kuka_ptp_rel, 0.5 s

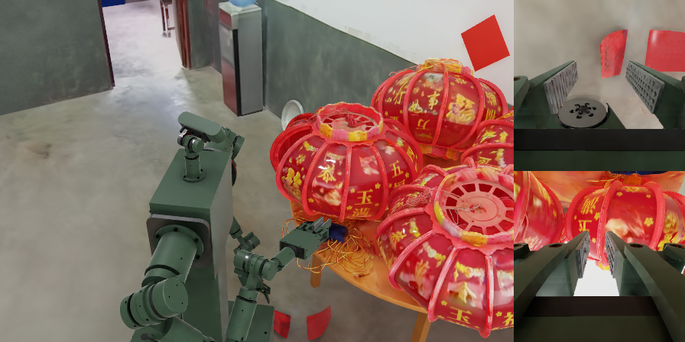R joints 125 -102 40 111 22 -60 -3, 460 97 253, 43 89 -18, -90 41 -15, 20. L joints -64 -89 103 -59 -145 -21 43, 208 397 -536, 30 6 -95, 95 5 30, 60. Torso joints 18. Base. Head 62 60. Camera 424 -1145 1298, -13 82 -56, 99 15 0

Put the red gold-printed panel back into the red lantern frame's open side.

L: PTP_REL {A1 -1.17, A2 -0.32, A3 -0.33, A4 1.80, A5 0.51, A6 0.64, A7 -0.31}
L: GRIP(59.1)
